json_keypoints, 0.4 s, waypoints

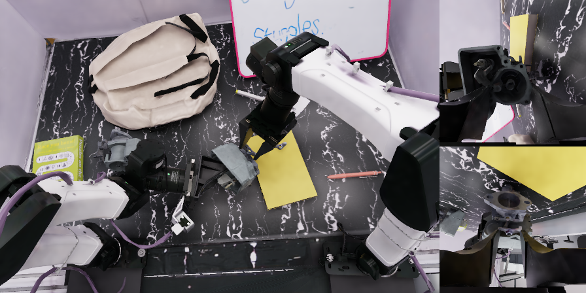R 232 -44 132, -22 22 -95, -64 -77 -3, 37. L 181 30 82, -9 -96 -27, -10 28 -95, 62. Camera 9 -19 717, 36 8 -93, 2 -100 -8
{"right": {"points": [258.1, -70.7, 245.9, 249.9, -22.1, 132.9, 213.6, -66.0, 131.0]}, "left": {"points": [192.2, 145.2, 114.2, 176.9, 41.5, 42.7, 185.5, 18.7, 121.2]}}

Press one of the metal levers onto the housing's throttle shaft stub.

{"right": {"points": [252.1, -68.3, 230.0, 234.2, -32.6, 116.4, 221.1, -47.7, 115.5]}, "left": {"points": [192.2, 146.9, 113.1, 178.7, 38.0, 60.3, 183.6, 26.2, 99.6]}}
